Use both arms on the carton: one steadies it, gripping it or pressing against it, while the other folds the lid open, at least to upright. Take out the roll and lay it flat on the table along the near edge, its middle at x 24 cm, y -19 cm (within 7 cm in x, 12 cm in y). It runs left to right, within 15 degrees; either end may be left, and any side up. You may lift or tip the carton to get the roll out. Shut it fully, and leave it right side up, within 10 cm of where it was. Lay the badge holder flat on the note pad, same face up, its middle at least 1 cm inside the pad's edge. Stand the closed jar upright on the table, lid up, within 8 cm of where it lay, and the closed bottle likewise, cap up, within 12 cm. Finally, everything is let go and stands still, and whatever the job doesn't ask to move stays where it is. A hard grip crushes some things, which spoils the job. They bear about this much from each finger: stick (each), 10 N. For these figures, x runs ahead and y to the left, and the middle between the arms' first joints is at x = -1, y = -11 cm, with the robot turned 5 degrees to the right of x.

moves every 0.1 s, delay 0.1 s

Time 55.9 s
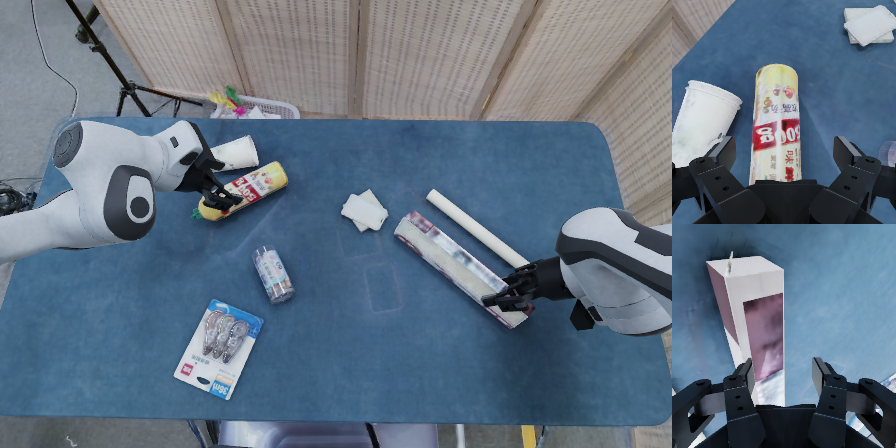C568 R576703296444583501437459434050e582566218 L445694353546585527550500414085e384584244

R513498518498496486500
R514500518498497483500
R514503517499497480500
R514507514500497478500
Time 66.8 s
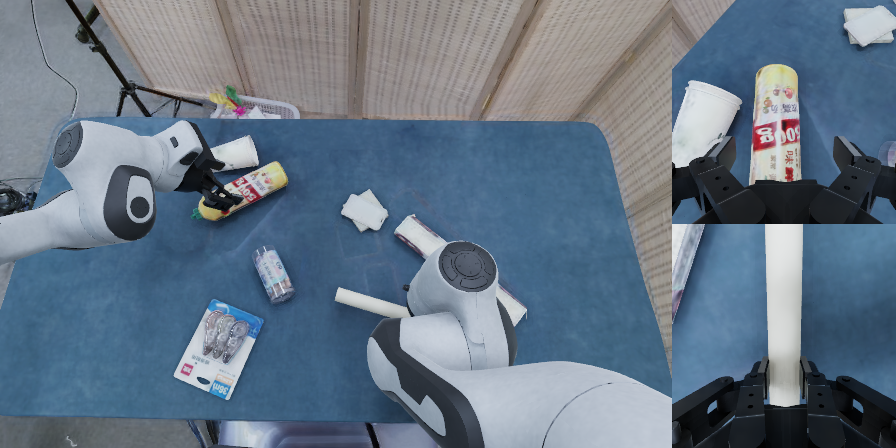C568 R536705283498600498471498404025e549557209 L445694353546585527550500414085e384584244

R469494472503490499490
R475493479503492499490
R474493478503492498490
R472493477503491499490
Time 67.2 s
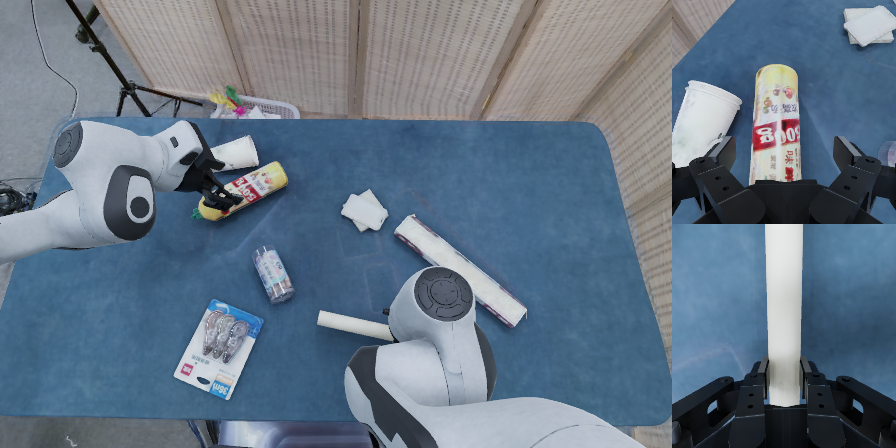C568 R528706275498600498479497402025e545556203 L445694353546585527550500414085e384584244

R468493473503490499490
R474493480503492499490
R473494478503491499490
R471494477503491499490
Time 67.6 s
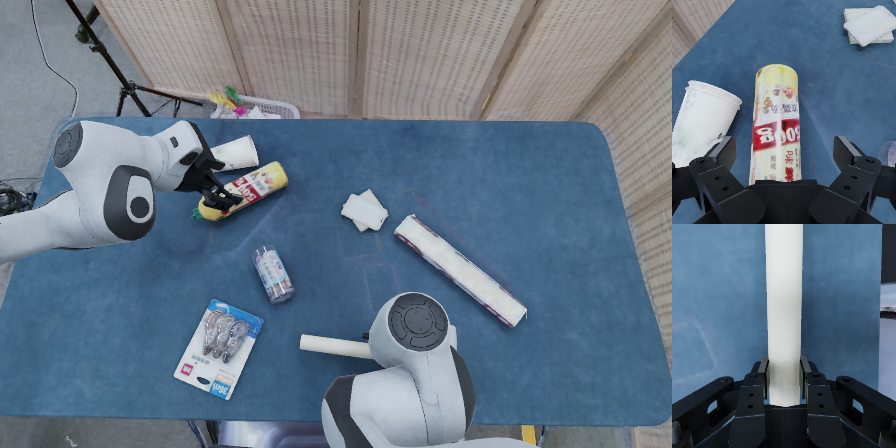C568 R521706267498600498487498401025e542555198 L445694353546585527550500414085e384584244

R467495474503490499490
R473494481503492499490
R476500484503493500490
R480505487503494500490
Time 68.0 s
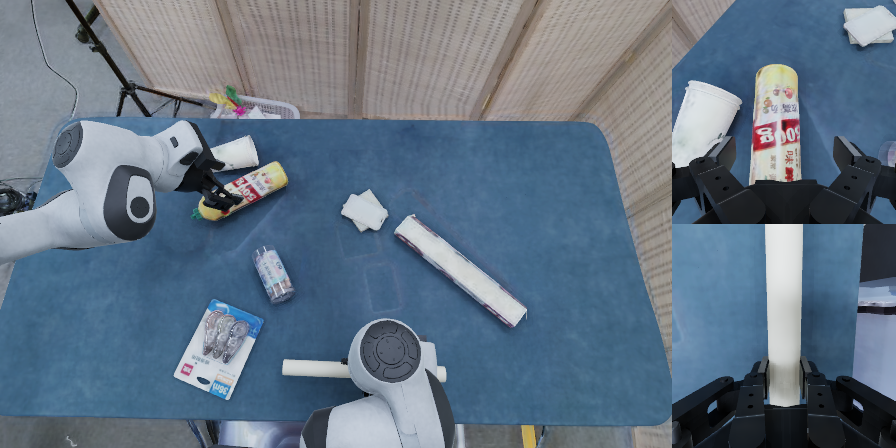C568 R513707259499600498496498400025e539555194 L445694353546585527550500414085e384584244

R484505492502496500490
R485511495
R486515498
R486518500
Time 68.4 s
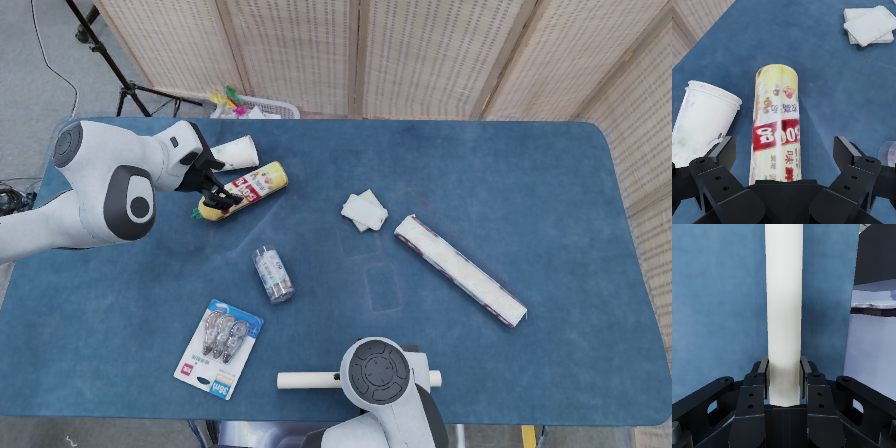C568 R511708256500600500501500400025e539555193 L445694353546585527550500414085e384584244

R487520501
R487519502499501503490
R487517502499501503490
R487515503498501503490
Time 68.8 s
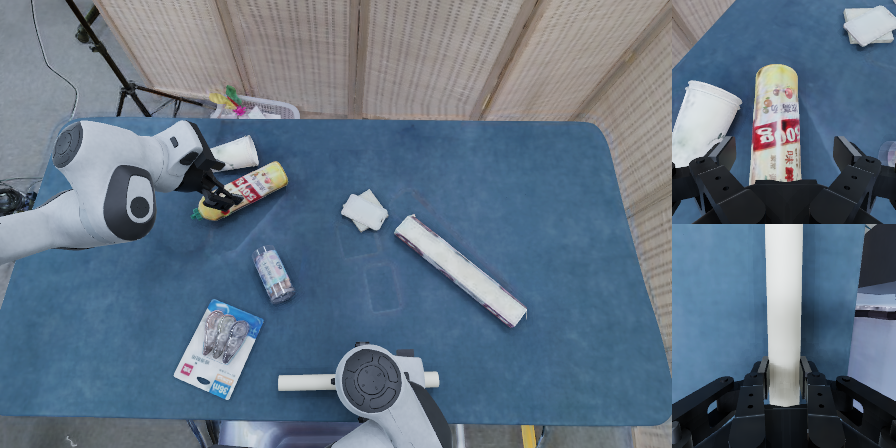C568 R511713255502600501501501400025e540556200 L445694353546585527550500414085e384584244

R488514504498501503490
R489513506499501503490
R488510508499502503490
R487507507499502503490
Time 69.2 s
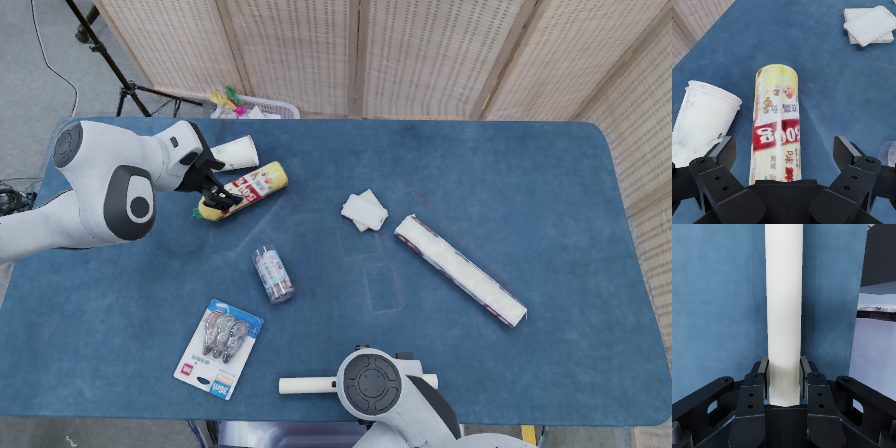C568 R511716254501600501501501400025e543557207 L445694353546585527550500414085e384584244

R486505506
R486503507
R487502507
R487502507
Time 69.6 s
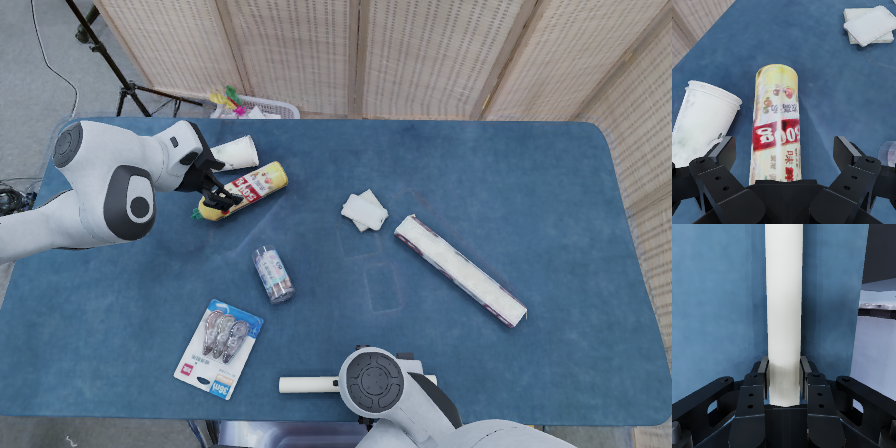C568 R511717254500600500500500400025e544558210 L445694353546585527550500414085e384584244

R489502506
R492503504
R496502502
hold
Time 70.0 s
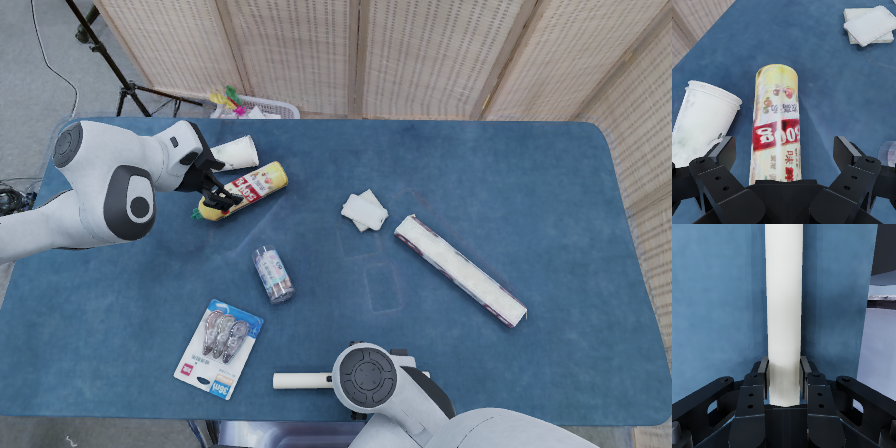C568 R508717256499600501500501400025e544558212 L445694353546585527550500414085e384584244

hold
hold
hold
R501500499500499500536 L494512503
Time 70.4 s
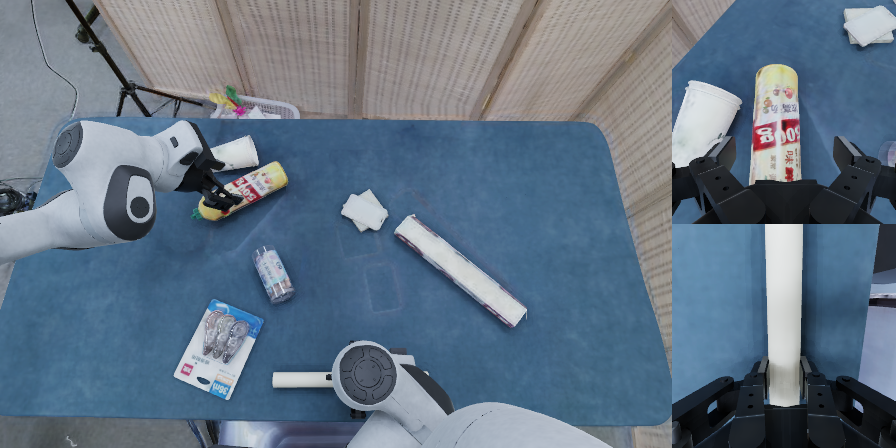C568 R508717256498600500500500400025e544559213 L445694353546585527550500414085e384584244

R501500499500499500536 L489524506
R500486499500499500536 L491537507
R500473499500499500526 L496547509
R506460502500499499514e476487416 L505552510
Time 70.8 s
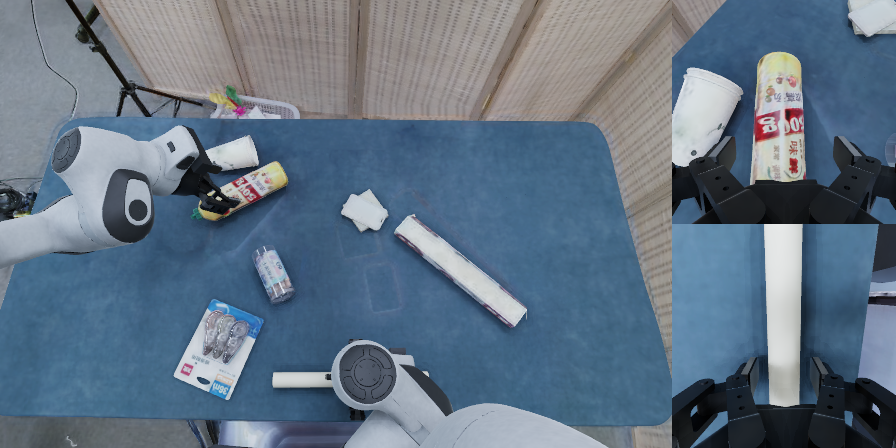C568 R506717256497600499499499400053e543558211 L442699353546585526551499414085e383587245

R516449505502499497500e478487397 L510552511
R530443511504499496500e482489391 L509537511
R537442515506498496500 L505522511
R539449515506499496500 L500508510501501503500
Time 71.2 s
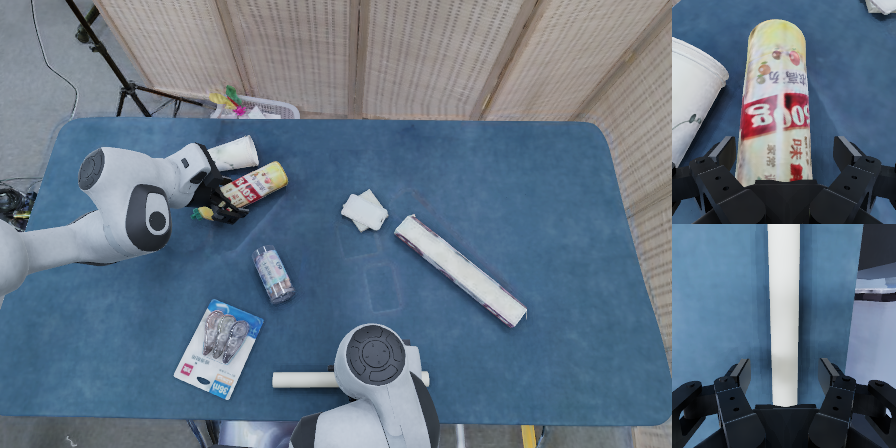C568 R508708257496600496500496400060e539556197 L445713354548584526551497414085e382595252

R542457513504500497500 L495501508501501504500
R543464510503500499500 L494500507501501505500
R541469508 L495500505501501505500
R533477504 L497501503500500504500
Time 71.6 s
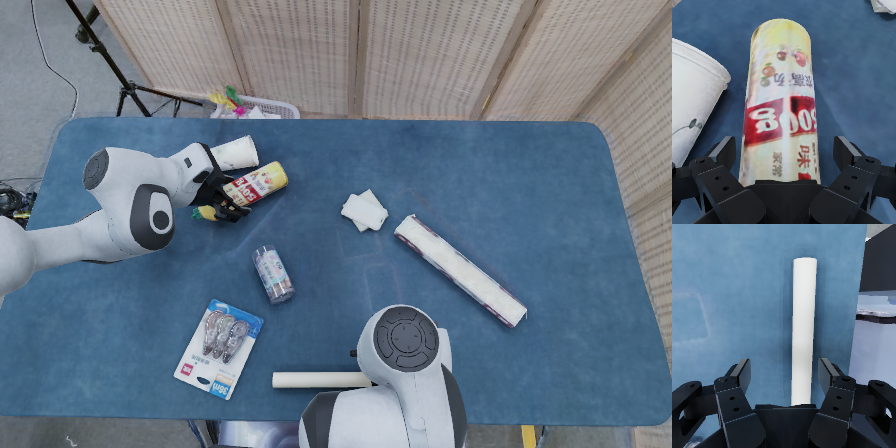C568 R518696263498600499500499400060e538555180 L445714356548584526550498414085e382597253

R529479503 L498501501
R526481501
R525482501 L498498499
R523482502 L498497498
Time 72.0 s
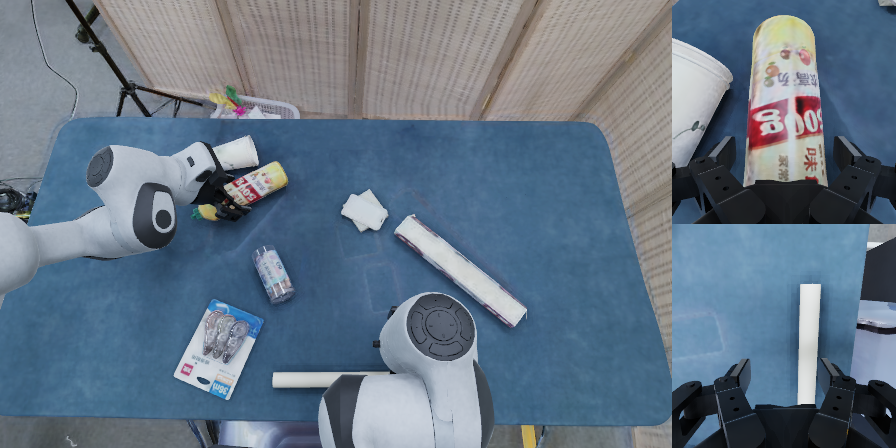C568 R524692266497600499500499400060e539556176 L445715356546585526550500413085e384597254

R521483501 L498498498
R518484501 L499499497
R517485501 L500501496
R516485501 L501502496
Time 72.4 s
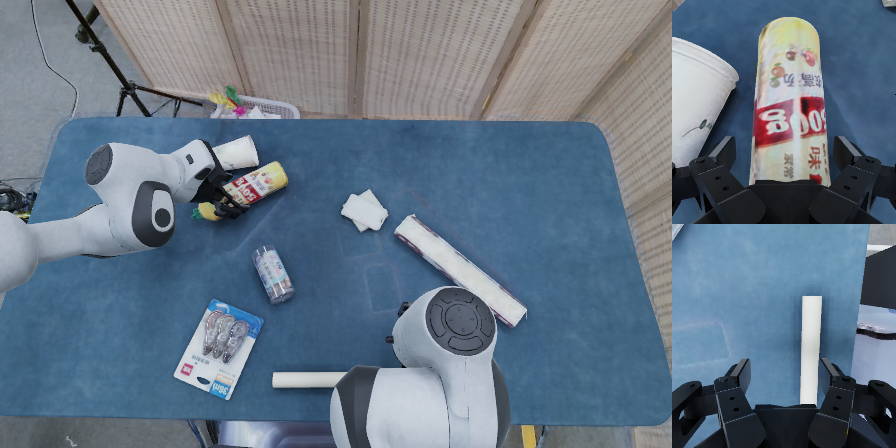C568 R528689267497600499499499400060e539556173 L444714357545585527551500414085e384596254

R516486501 L501502496
R515486500 L501501497
R513488499
R511489498
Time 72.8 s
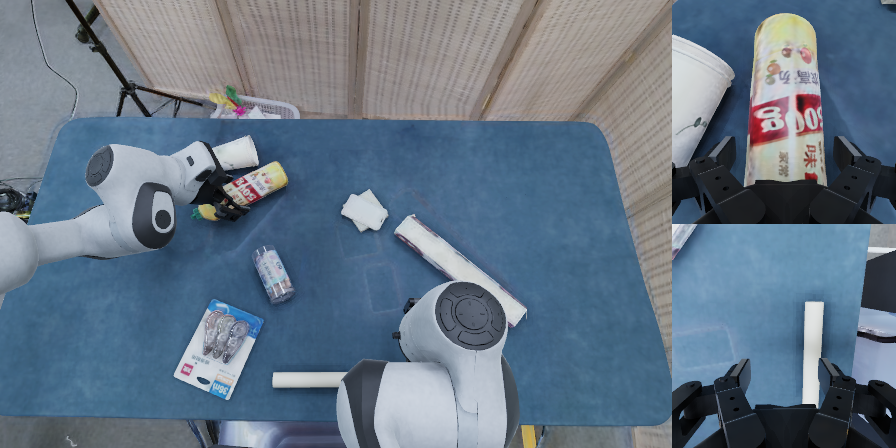C568 R530687268497600500499500400060e539556173 L445714356545585526551500414085e384596254

R510491497
R509491496
R509492496
R509491496
R508492497
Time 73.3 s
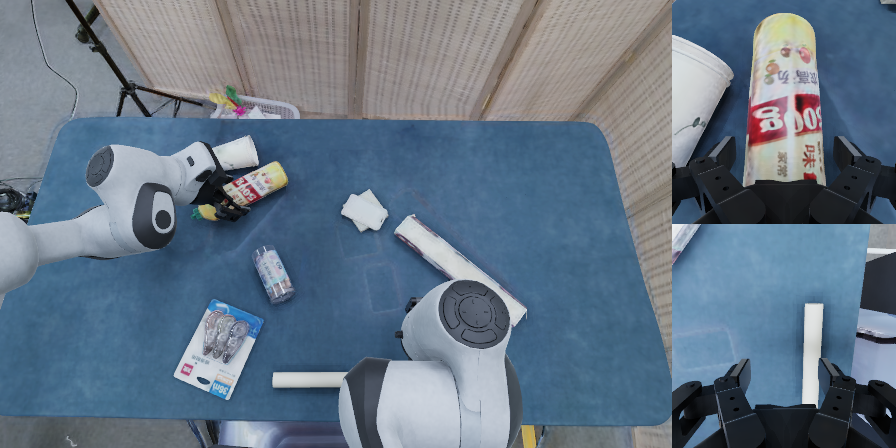C568 R531687268497600499500499400060e539556172 L445714356545585526551500414085e384596254

R506494498
R504497498
R503501497
R501503497
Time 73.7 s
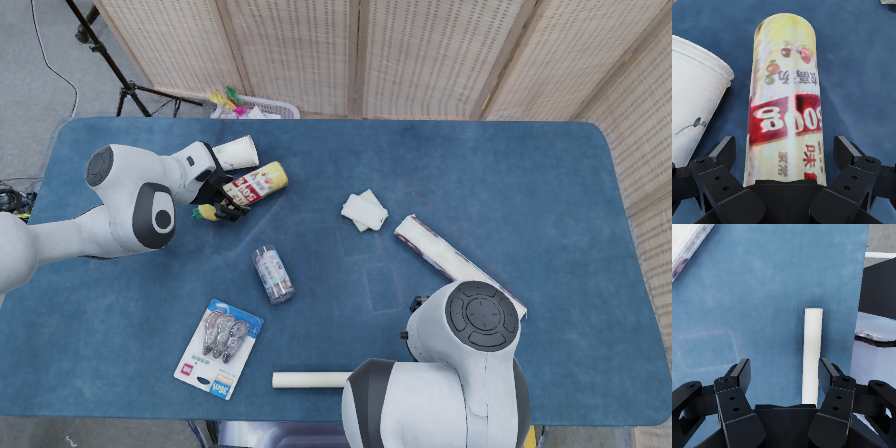C568 R533684268498600501500501400060e538557168 L445714356545585526551500414085e384596254

R500504498
R499503500
R498501501
R498501502
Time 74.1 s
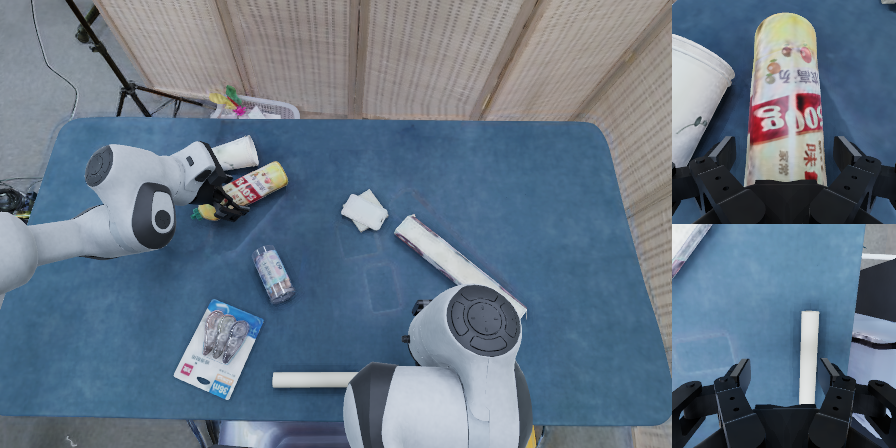C568 R533685267499600500500500400060e538558168 L444714356545585526551500414085e384596254

R498501502
R498501502
R498501502
R498501502
R498501502
R498501501
R498501501
R498501500
R498501500
R498501500
R498501500 L501500500500501500460
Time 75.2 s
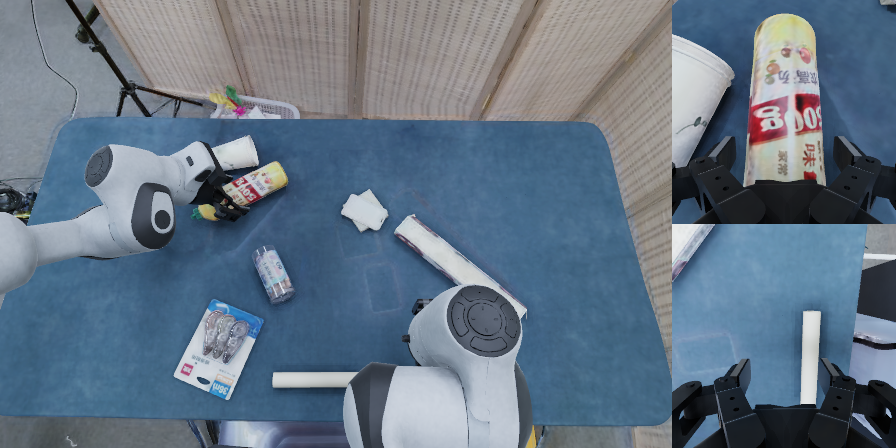C568 R533684267499600501500501400060e538558168 L444714356545585526551500414085e384596254

R498501500 L500500500500501500460
R499501501 L500500500500501500460
R499501501 L500500500500501500460
L500501500500501500460
